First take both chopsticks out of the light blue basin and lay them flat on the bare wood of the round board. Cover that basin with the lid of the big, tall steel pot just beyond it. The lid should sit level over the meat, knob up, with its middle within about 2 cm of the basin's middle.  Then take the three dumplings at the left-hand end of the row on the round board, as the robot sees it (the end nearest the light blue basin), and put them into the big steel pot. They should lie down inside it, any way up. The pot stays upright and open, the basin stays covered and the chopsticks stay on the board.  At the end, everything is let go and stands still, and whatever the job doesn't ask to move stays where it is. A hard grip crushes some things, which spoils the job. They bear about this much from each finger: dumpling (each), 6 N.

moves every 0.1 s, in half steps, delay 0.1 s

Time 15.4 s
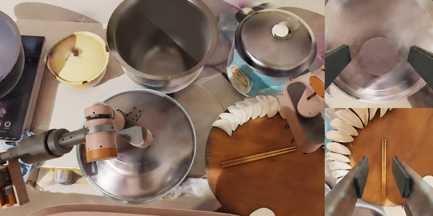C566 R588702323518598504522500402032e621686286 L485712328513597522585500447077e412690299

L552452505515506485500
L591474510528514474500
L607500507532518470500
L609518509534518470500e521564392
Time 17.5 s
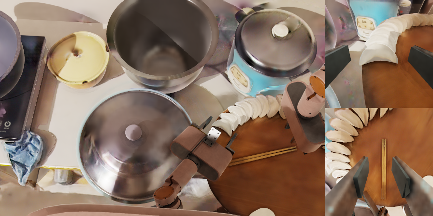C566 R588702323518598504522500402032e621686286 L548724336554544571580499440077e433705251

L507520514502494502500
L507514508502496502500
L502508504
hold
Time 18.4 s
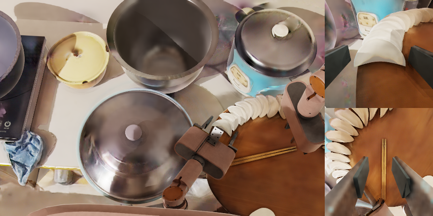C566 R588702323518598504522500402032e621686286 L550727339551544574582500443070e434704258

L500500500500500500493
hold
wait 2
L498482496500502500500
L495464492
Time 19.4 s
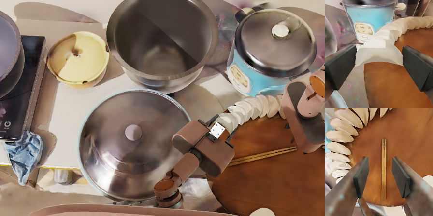C566 R588702323518598504522500402032e621686286 L549716336557547568576502435057e432704258

hold
hold
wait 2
L482474507492508507500
L463446512485516515500
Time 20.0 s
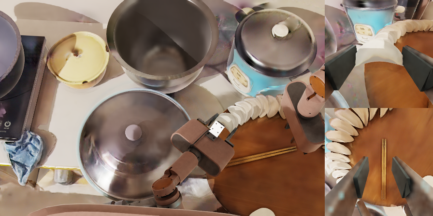C566 R588702323518598504522500402032e621686286 L548715336557549566575501434057e432703260

L444418534479516517500
L433406550475514522500e519458607
L433418576475506520500e520442625
L436432598477498518500
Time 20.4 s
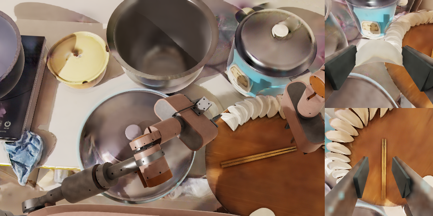C566 R588702323518598504522500402032e621686286 L536701344555567550567500426057e433697278

L441450614481492517500
L444466624483486517500e492414619
L446472628485484517500e491408611
L444474626485484517500
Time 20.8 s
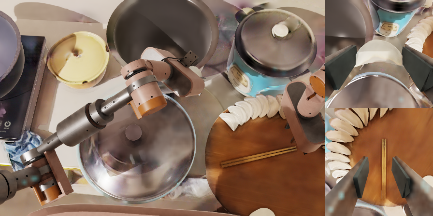C566 R588702323518598504522500402032e621686286 L524692366543580542572498430057e434681302

L442496624483482515500
L442516624485480515500e489408573
L451552603487480513500e480428557
L452578591489480511500
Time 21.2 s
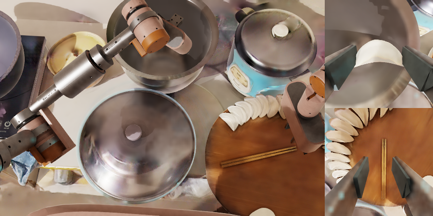C566 R588702323518598504522500402032e621686286 L513694391529588537580499440057e434665317

L458604567490482507500
L465620550492482505500
L470622538494482504500e498490506
L474620532496484504500e505484508
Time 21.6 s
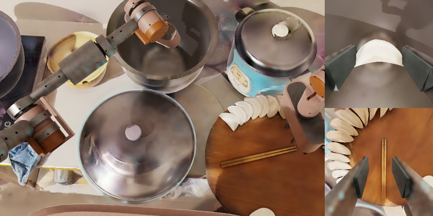C566 R588702323518598504522500402032e621686286 L505713404520592534587500450057e433660320

L472608526500486502500
L477598514504486500500
L480594507506486500500
L482596503506488500500e507516488
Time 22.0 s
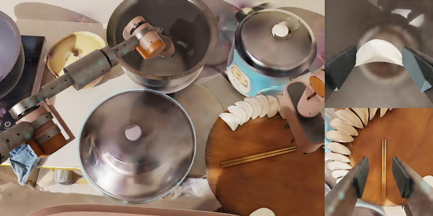C566 R588702323518598504522500402032e621686286 L500738410515591537593500463057e435660320

L486580501504490498500
L486564501504492500500
L492532501
L494508500
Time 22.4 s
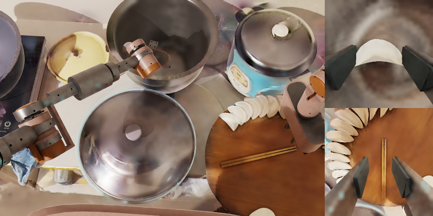C566 R588702323518598504522500402032e621686286 L497754410513590541595500470057e436662319

hold
hold
hold
hold
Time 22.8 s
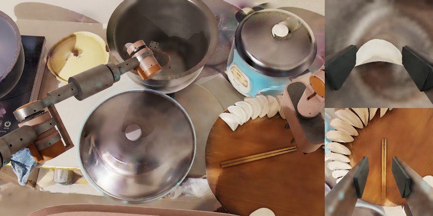C566 R588702323518598504522500402032e621686286 L497754410513590541595500470057e436661319

L502498500500500500521
L500498500500500500521
L506468500498506500505
L514436497494510502500
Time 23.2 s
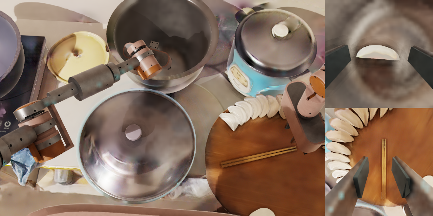C566 R588702323518598504522500402032e621686286 L498752409514590541595500468077e436661319

L518402497494514502500
L522380495492516503500e489476517
L527370484496516500500e485484513
L527372478500514496500
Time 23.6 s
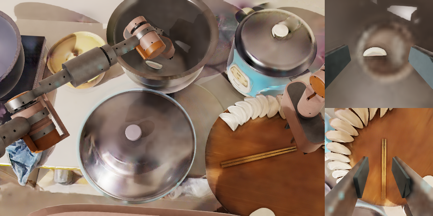C566 R588702323518598504522500402032e621686286 L501732408515592535591501458077e432657322

L530374468504518496500
L528376462506518496500
L531384452508518495500
L538390441508520493500
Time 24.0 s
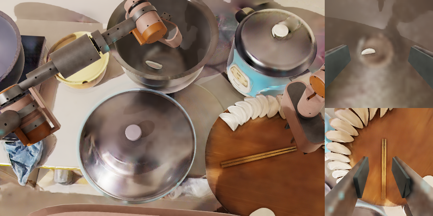C566 R588702323518598504522500402032e621686286 L507706401522591535585499447077e427656325

L547416419511522489500
L554438402515522487500
L557474388517522485500
L559500384517522483500
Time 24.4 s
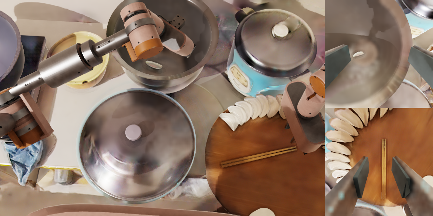C566 R588702323518598504522500402032e621686286 L518690383535585539576498435077e423660323

L559514382517522483500e498590438
L557522382517520485500e507596425
L559534384515516483500
L565538388517516479500
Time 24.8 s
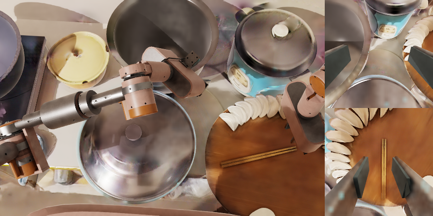C566 R588702323518598504522500402032e621686286 L529693360550575543566499425077e422677311

L564558412519512479500e510600379
L560574434519506481500e522606346
L557588456515496479500
L554598470513494479500
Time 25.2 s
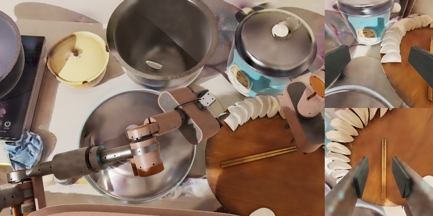C566 R588702323518598504522500402032e621686286 L543704344564559550561501421077e423695288

L543582483513496485500e519542389
L531568488509496489500e529530396
L516538493501496492500
L504514496
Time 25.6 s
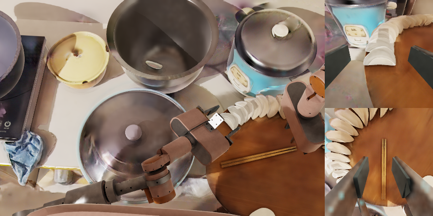C566 R588702323518598504522500402032e621686286 L551720341568548556563501423077e426703268

hold
hold
hold
L513516511
L523532521
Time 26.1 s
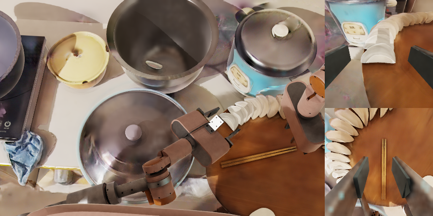C566 R588702323517598504522500402032e621686286 L551721340568547556563500423077e427704266

L519532517
L513524511
L506512506e513500489
L500504502e509500487
